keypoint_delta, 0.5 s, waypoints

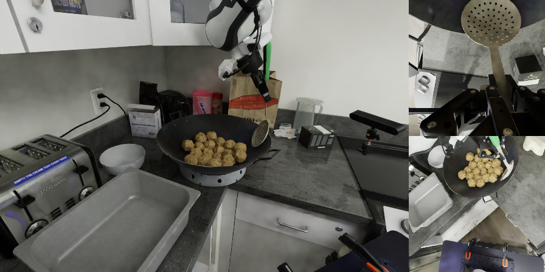R 221 195 683, 52 85 2, 7 -7 100, 18. Camera 492, 0 46 89, 100 -1 0

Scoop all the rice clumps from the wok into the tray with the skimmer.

R491517504494503515492506480
